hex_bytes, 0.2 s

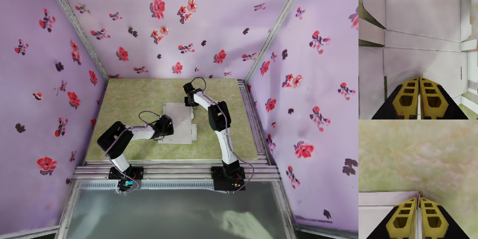R 96 937 673, 1 92 39, 100 0 -2, 4. L -50 936 450, 38 83 42, 92 -39 -5, 0. Camera 951, 1 87 50, 100 -1 0

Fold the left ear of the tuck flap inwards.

7FE8008027F78077FFFFF800803801800800800FFF
